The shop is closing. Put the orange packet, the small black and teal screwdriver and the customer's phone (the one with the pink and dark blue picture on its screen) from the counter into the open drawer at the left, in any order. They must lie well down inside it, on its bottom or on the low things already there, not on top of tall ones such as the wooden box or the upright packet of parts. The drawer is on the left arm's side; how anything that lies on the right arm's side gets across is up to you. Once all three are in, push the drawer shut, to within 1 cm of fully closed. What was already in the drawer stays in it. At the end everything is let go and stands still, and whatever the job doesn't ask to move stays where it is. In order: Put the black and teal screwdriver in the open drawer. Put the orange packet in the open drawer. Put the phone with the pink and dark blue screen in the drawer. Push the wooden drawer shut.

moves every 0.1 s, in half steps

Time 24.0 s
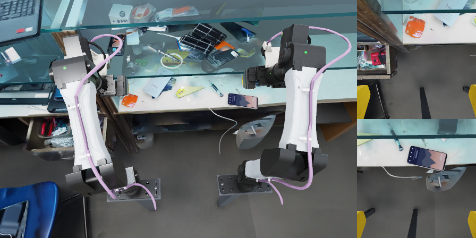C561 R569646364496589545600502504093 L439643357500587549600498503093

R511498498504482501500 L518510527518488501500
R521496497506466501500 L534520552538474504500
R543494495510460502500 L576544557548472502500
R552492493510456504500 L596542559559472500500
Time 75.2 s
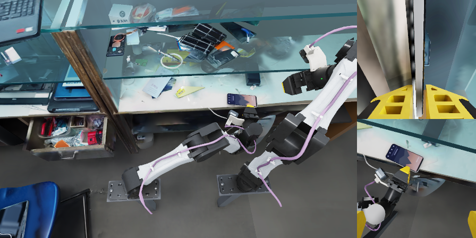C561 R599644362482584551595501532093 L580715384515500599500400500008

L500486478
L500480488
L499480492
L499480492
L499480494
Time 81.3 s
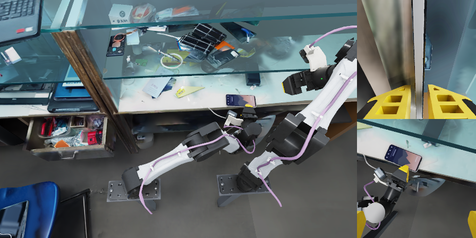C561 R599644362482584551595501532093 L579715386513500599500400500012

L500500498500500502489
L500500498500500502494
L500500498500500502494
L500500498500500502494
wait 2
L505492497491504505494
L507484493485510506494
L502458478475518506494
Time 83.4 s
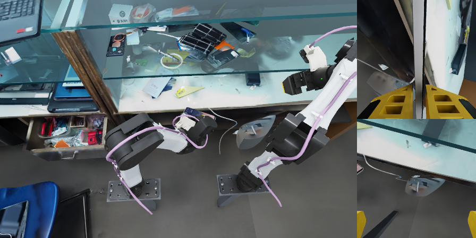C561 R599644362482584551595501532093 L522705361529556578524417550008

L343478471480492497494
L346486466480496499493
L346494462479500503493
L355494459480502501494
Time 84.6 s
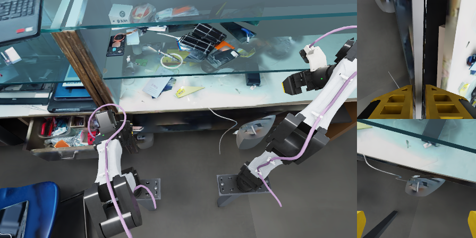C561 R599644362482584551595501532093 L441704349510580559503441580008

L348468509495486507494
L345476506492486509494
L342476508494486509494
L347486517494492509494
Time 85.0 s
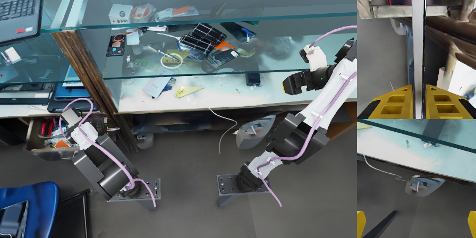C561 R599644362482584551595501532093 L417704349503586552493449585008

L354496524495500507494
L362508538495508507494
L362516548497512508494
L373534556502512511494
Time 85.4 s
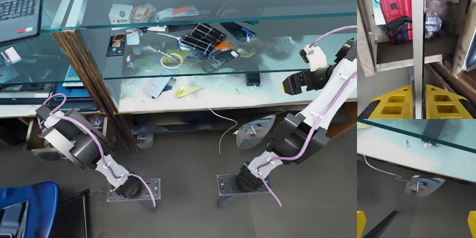C561 R599644362482584551595501532093 L391710354502589545493455589008

L383550557506508513494
L427574549508502512494
L456586545512498512494
L480580535512496512494
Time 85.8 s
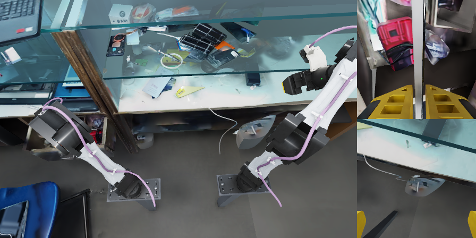C561 R599644362482584551595501532093 L382725359504590544496456590008

L493578527511496510494
L500570524509496508494
L498562524507496505494
L499544518506496503494
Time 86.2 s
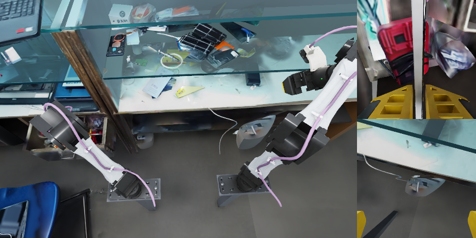C561 R599644362482584551595501532093 L384739360505590543496457590008

L502532511504494501494
L501514508504494501494
L501504508504494501494
L503502509504494501494
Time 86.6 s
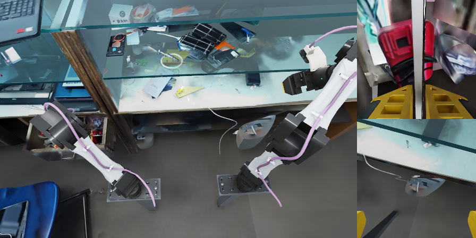C561 R599644362482584551595501532093 L384742360505590543496457590008

L503502509504494501494
L503502509504494501494
L503500509504494501494
L501500506
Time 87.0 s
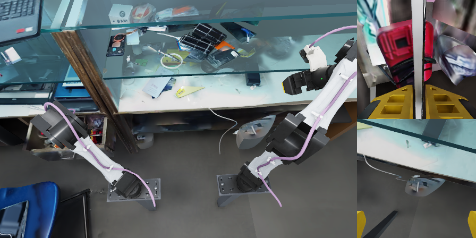C561 R599644362482584551595501532093 L384742360504590544495456590008

L501500506
L501498504
hold
hold
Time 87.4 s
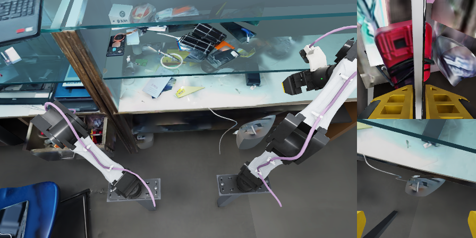C561 R599644362482584551595501532093 L384742361503589545494455589008

hold
hold
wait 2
L505496493498502500520
L508492487498502500520
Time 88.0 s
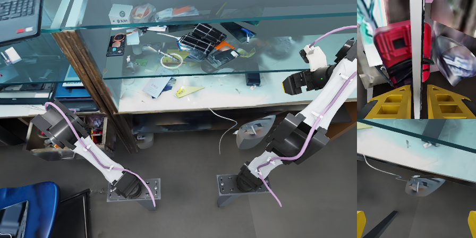C561 R599644362482584551595501532093 L384742361503589545494455589018

L515478474495500495515
L516464464493498493500
L491434460491484494500
L469410456488472498500
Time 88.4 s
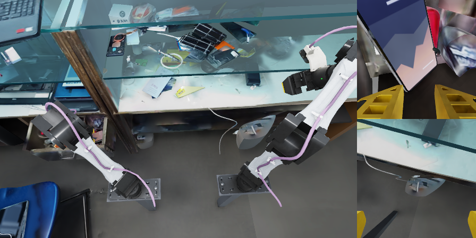C561 R599644362482584551595501532093 L387741358506590543492458590026

L428398459487452504500
L399396463487438508500
L396406480492448511500
L411416489498464514500
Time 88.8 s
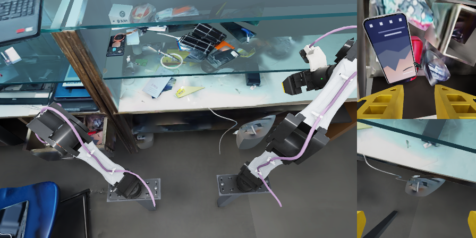C561 R599644362482584551595501532093 L374727357492591542473458587026

L445442489496478510500
L470460485495486505500
L481468483495490503500
L480468485497492504500
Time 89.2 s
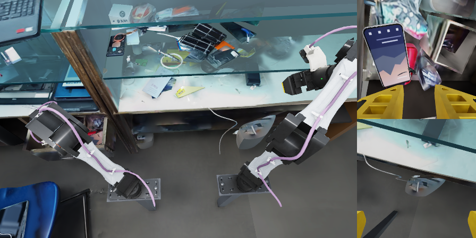C561 R599644362482584551595501532093 L371725357490591541469458585026

L478466486497492506500
L478466486497492506500
L480468488499494506500
L485476491499496506500
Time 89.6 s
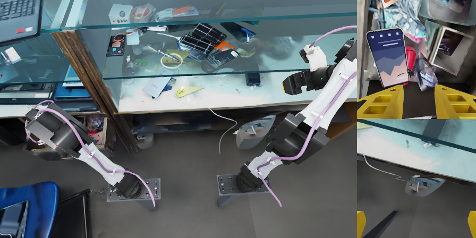C561 R599644362482584551595501532093 L369721355487591540468458585026

L495490495
hold
L502504500
L502504502
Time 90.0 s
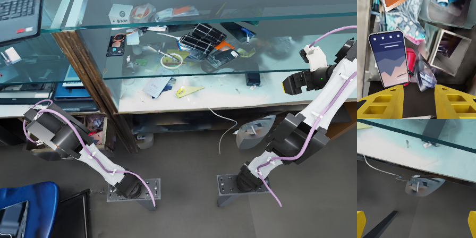C561 R599644362482584551595501532093 L369720355486591539467458585026

L500504502
L502504502
L502504502
L502504502
L502504500
L502504500
L502504500
L502504500
L502504500
L502504500
L502504500
L502504500
L502504500
L498494488524502516491
L492486474549502533491
L506490428561496545485
L500478405570492556489
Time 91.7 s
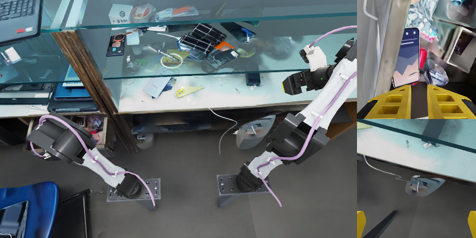C561 R599644362482584551595501532093 L375727343480584550464446576008

L489502431565492558489
L479528466559496557500
L474550520547500544500
L486566548538502529500
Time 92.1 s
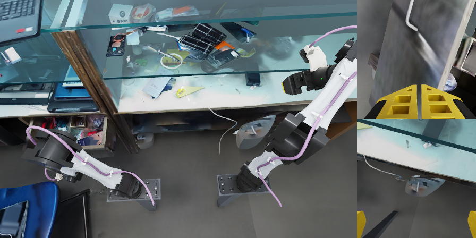C561 R599644362482584551595501532093 L378738332466570563465429561000

L485532577531502521500
L483496599527504521500
L471466615528508525500
L467462624530510525500
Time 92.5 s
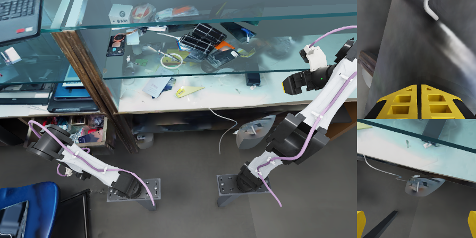C561 R599644362482584551595501532093 L380748343467565568465424555000

L470464631530512525500
L474466628529512523500
L478470616527510521500
L482472606523510518500
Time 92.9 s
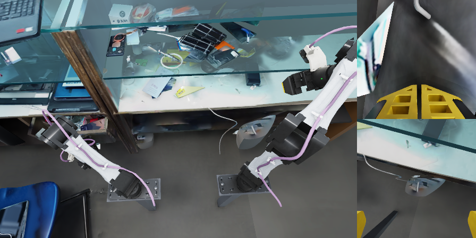C561 R599644362482584551595501532093 L379748361469557576472418551000

L483474586519508517500
L486476569516506515500
L489478555514504514500
L489480551514502513500
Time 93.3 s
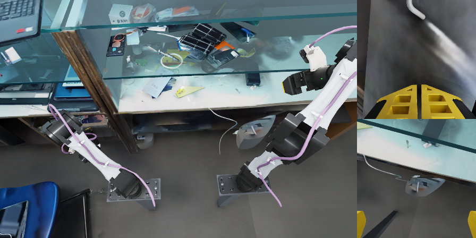C561 R599644362482584551595501532093 L378747370470554578475416549000

L489482551514502513500
L491480555514504513500
L493478552514506514500
L494476546514506514500
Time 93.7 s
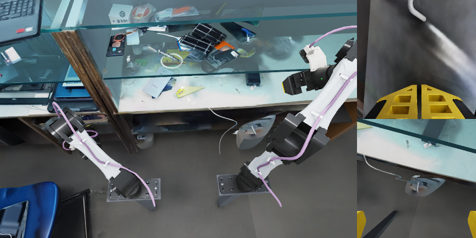C561 R599644362482584551595501532093 L377748374469553579477415548000

L496476536514506513500
L495476528512504512500
L496478524512504510500
L496478524512504512500
L496476524512504512500
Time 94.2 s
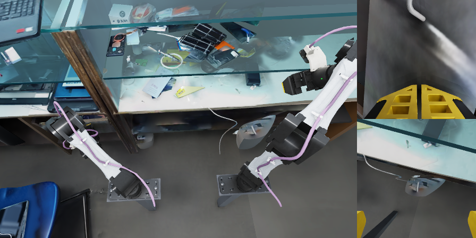C561 R599644362482584551595501532093 L377747375469552579477415547000

L496476524512504512500
L496478524512504512500
L496476522511504510500
L496476522511504510500
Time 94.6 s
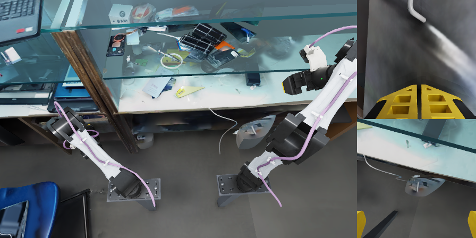C561 R599644362482584551595501532093 L377748376468551580478414546000

L496474522511506508500
L497476520509506508500
L512484478496510501500
L527492434483516495500
L533478400471512489520
L531464375462504483520
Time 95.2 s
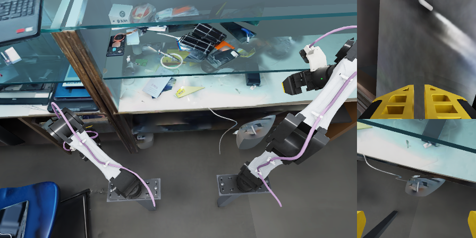C561 R599644362482584551595501532093 L381747371473555579479417551006

L518452392466496484535
L525456413468496483522
L539474425467496478532
L547486423466496476522
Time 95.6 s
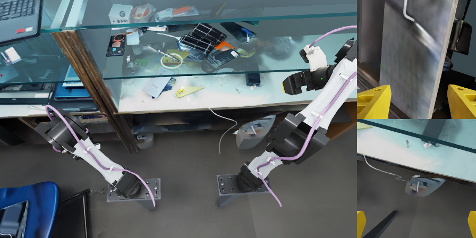C561 R599644362482584551595501532093 L380733363473562573478422558056

L542486422465494478532
L538480421467494480522
L525478433476492486521
L515478446483494491511
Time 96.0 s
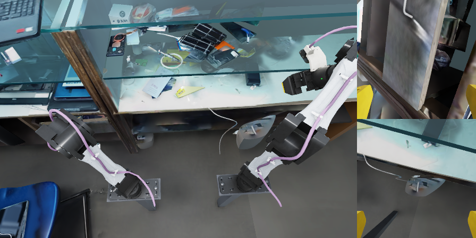C561 R599644362482584551595501532093 L381725359474567569475426563090

L514496452485494491505
L516510454485494491500
L515514458487494492500
L513512460487496494500
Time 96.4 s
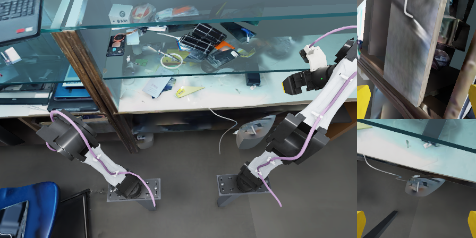C561 R599644362482584551595501532093 L382724358474568568474427563092

L513510462489496494500
L513510462489496494500
L512510465489496494500
L513512474491498494500
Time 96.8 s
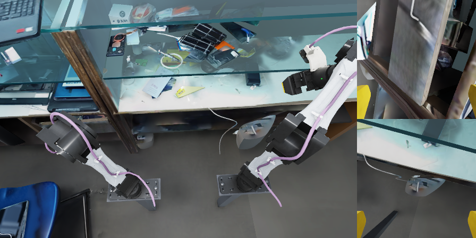C561 R599644362482584551595501532093 L382724355473570566473429565092

L511512486493500495500
L507508493
L504502499
L500500500
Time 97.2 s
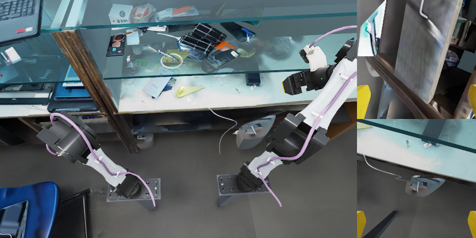C561 R599644362482584551595501532093 L383726353475573563471432567092

hold
hold
hold
hold
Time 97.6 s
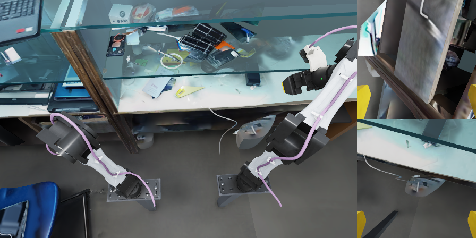C561 R599644362482584551595501532093 L383726353475573563471432567093

hold
hold
hold
hold
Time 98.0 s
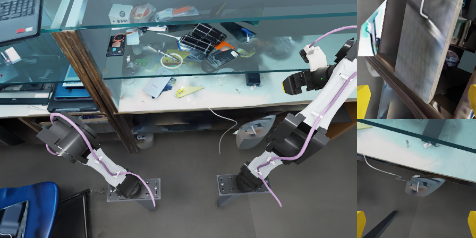C561 R599644362482584551595501532093 L383726353475573563471432567093

hold
hold
hold
hold
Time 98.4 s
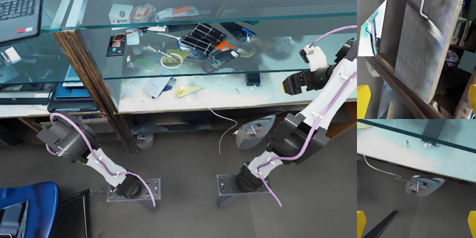C561 R599644362482584551595501532093 L383726353475573563471432567093

done
